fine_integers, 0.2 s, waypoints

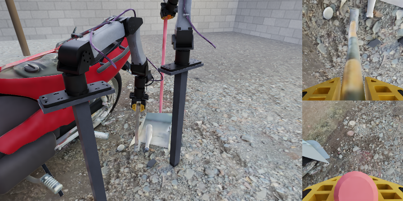R 379 -475 779, 70 -26 -67, -35 -93 -1, 23. L 196 -120 333, 2 9 -100, -64 -77 -8, 22. Camera -531 367 853, 69 -55 -47, -62 -78 0
37892,-47522,77896,27039,-5028,12108,2321,19590,-12009,33310,-28663,10303,230,2210

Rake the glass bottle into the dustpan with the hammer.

37884,-47532,77896,27081,-4945,12172,0,19911,-13148,34185,-29058,10306,-216,0
